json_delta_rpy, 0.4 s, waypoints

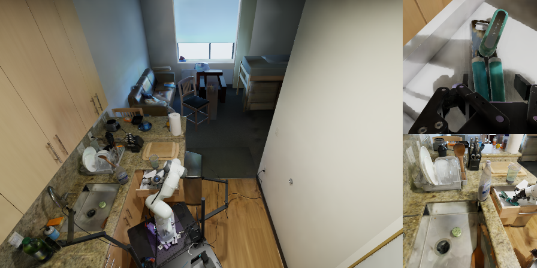R 567 -96 63, 60 2 -80, 10 -99 5, 73. Camera -889 127 1827, 68 -41 -61, -51 -86 0

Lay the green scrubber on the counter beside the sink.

{"arm": {"position": {"x": -6.2, "y": 7.1, "z": 33.1}, "rotation": {"roll": -0.1, "pitch": 0.9, "yaw": 0.5}, "grip": 0.81}}
